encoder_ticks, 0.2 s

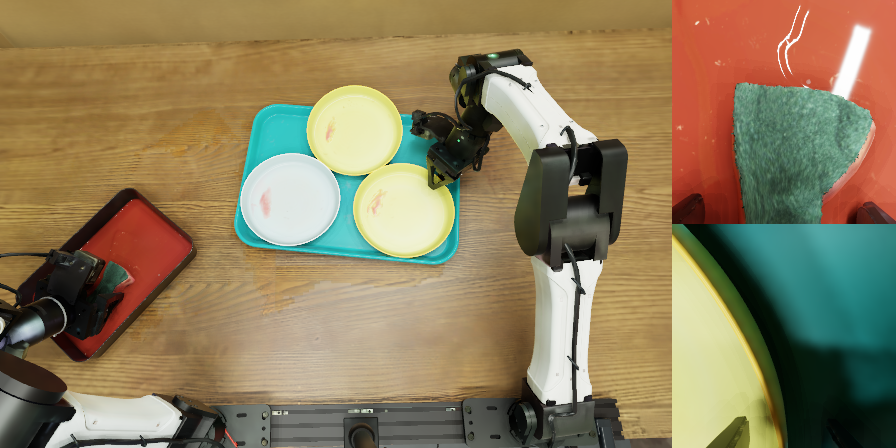R joints 7 142 117 -80 -17 -35, 414 -154 21, -25 25 -93, 60 -72 -36, 24. L joints 60 103 49 -35 34 86, 222 447 23, 50 -26 -82, -45 -89 0, 58. Camera 66 35 788, 33 1 -94, -2 -100 -1
2123,3662,3383,1137,1858,1654,24,2736,3217,2610,1651,2429,3021,58

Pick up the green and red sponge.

2121,3659,3369,1148,1846,1657,24,2735,3215,2604,1654,2423,3018,58
